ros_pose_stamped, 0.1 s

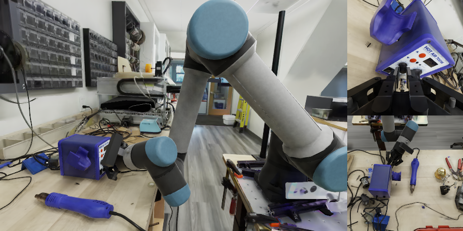R 620 14 68, 74 -52 -43, -7 -69 72, 13. Camera 369 570 362, 4 -98 -19, -100 -5 4
pose: {position: {x: 0.6203, y: 0.0136, z: 0.0680}, orientation: {x: 0.834, y: 0.129, z: 0.388, w: 0.370}}
gripper: {position: 0.0126}

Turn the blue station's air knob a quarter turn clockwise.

pose: {position: {x: 0.6202, y: 0.0131, z: 0.0701}, orientation: {x: 0.871, y: 0.071, z: 0.413, w: 0.256}}
gripper: {position: 0.0000}
